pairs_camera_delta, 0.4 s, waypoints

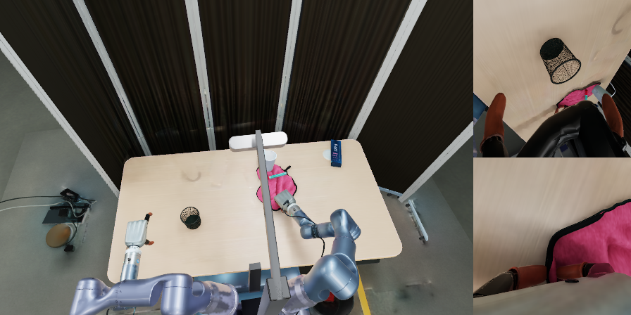R 229 260 1499, -13 61 78, -42 -75 52, 7, tips -4 102 106, -18 112 138, -21 86 87, -36 86 75, -51 88 65. L -363 304 1238, 53 8 84, -7 -99 14, 104, tips 34 64 135, 45 156 135, 39 78 83, 51 81 67, 66 79 55. Camera 1397, -3 -57 -82

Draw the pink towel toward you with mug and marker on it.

R: position x=-13 y=+20 z=-15 rotation rx=+0.3 ry=+0.0 rz=+0.5 grip=-7 thumb thumb_x=+0 thumb_y=+0 thumb_z=+0 | L: grip=-1
